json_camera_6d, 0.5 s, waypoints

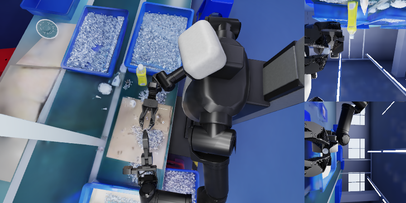R -36 140 821, -19 86 -47, -98 -18 6, 27. L -38 161 820, -9 -99 7, -4 -7 -100, 13. Camera 1047, 0 -30 -95
{"right": {"position": [-0.036, 0.140, 0.821], "rotation": [0.030, -0.477, -0.879, -0.982, -0.177, 0.063], "gripper": 0.027}, "left": {"position": [-0.038, 0.161, 0.820], "rotation": [-0.995, 0.088, 0.035, -0.041, -0.066, -0.997], "gripper": 0.013}}

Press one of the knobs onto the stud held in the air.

{"right": {"position": [-0.026, 0.126, 0.837], "rotation": [0.032, -0.388, -0.921, -0.988, -0.153, 0.030], "gripper": 0.027}, "left": {"position": [-0.038, 0.161, 0.819], "rotation": [-0.995, 0.089, 0.034, -0.040, -0.064, -0.997], "gripper": 0.000}}
